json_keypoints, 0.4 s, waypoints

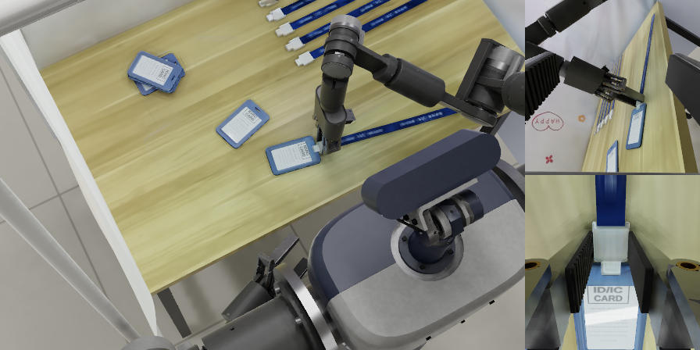R 384 -125 17, -1 -1 -100, -98 19 1, 25. L 171 61 159, 39 -92 -4, -42 -14 -89, 74. Camera -137 310 1518, 32 -17 -93, -48 -88 0
{"right": {"points": [385.1, -123.9, 136.8, 406.3, -128.9, 16.7, 362.3, -120.4, 17.0]}, "left": {"points": [124.4, 171.7, 163.0, 151.2, 54.5, 116.6, 191.1, 68.0, 200.7]}}

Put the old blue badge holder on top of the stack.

{"right": {"points": [385.2, -124.1, 137.0, 401.6, -128.1, 16.9, 367.1, -121.5, 17.1]}, "left": {"points": [174.6, 131.8, 209.1, 220.8, 12.5, 193.6, 271.6, 61.1, 256.1]}}
